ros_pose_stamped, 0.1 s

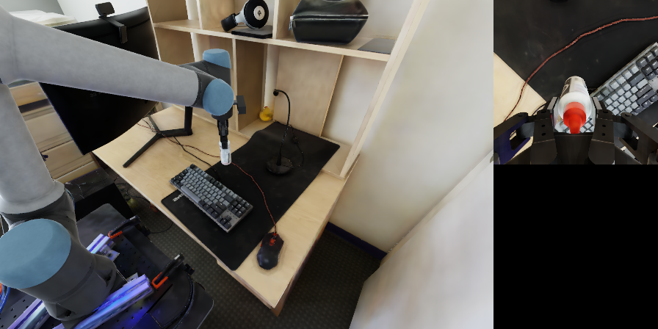R 559 -26 197, 0 0 -100, -74 -67 0, 38. Camera 101 -463 630, 61 44 -66, 59 -81 0
pose: {position: {x: 0.5586, y: -0.0257, z: 0.1967}, orientation: {x: 0.914, y: -0.405, z: -0.002, w: 0.001}}
gripper: {position: 0.0381}

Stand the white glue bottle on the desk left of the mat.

pose: {position: {x: 0.5589, y: -0.0260, z: 0.1978}, orientation: {x: 0.914, y: -0.406, z: -0.001, w: 0.001}}
gripper: {position: 0.0002}
